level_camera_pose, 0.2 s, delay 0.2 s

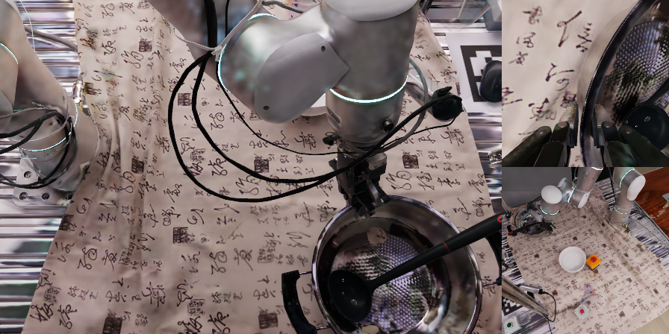R 190 752 209, 16 94 -29, 42 -33 -84, 13. Camera 832, 0 93 36, 100 0 0
R548688302516594471542467416013

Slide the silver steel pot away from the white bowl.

R547687303515595471543467416000
